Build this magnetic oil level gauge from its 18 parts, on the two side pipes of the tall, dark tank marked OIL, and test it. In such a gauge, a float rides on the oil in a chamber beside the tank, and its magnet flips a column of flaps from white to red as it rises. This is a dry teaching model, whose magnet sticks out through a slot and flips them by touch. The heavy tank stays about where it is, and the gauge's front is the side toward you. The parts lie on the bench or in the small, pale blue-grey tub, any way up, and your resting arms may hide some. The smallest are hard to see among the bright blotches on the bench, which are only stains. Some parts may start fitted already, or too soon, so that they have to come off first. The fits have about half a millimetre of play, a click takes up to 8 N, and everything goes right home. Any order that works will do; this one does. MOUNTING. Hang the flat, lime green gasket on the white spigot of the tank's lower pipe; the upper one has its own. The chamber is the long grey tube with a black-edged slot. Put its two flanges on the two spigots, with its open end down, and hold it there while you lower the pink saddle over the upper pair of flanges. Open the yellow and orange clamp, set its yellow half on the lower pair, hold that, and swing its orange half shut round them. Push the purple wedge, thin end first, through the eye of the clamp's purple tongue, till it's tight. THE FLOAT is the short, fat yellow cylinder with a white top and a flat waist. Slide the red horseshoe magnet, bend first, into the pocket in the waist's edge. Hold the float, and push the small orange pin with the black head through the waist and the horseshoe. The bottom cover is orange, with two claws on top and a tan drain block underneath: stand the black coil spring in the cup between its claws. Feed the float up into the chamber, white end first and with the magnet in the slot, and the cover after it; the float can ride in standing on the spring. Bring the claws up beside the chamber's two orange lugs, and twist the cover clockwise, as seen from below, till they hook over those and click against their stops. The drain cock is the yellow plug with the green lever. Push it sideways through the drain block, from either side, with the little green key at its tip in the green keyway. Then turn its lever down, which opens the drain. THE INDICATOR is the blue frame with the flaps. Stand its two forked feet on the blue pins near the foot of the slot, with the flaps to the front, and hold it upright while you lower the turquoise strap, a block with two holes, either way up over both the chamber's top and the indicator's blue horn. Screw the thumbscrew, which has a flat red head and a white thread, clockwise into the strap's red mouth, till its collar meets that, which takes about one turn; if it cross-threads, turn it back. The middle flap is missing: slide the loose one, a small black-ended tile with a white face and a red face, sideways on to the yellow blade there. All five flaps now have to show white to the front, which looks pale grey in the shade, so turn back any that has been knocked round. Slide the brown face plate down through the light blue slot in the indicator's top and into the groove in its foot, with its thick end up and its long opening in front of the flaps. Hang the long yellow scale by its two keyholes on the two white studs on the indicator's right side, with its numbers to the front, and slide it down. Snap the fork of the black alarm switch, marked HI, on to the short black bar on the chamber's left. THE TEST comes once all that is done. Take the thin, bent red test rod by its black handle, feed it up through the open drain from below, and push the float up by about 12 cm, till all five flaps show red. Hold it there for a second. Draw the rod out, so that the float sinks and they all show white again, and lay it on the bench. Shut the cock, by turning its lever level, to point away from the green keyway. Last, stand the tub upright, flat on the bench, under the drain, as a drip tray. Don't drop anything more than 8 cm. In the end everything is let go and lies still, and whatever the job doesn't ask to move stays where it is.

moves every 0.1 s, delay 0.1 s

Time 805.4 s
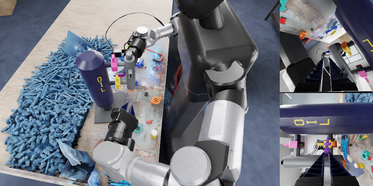C558 R476652372461497408499600497015e558649470 L487658335510544589421449535019e529593256

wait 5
R500500499
R500500499500500500514
R500500499500499500509
R501500499500499500507
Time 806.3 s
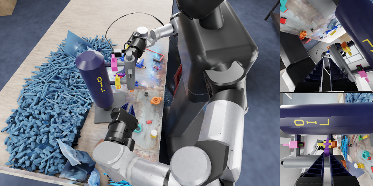C558 R476652372461497408499600497024e558649470 L487658335510544589421449535019e529593256

R502500499
hold
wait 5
R504500510
R509500521
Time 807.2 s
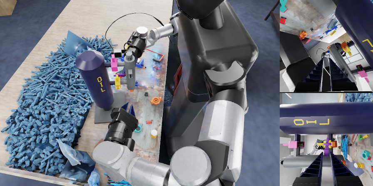C558 R477652373462497408499600497024e558647472 L487658335510544589421449535019e529593256

R508503521507499499514
R507505515514497498514
R507506510517496499508
R508508508517495499500
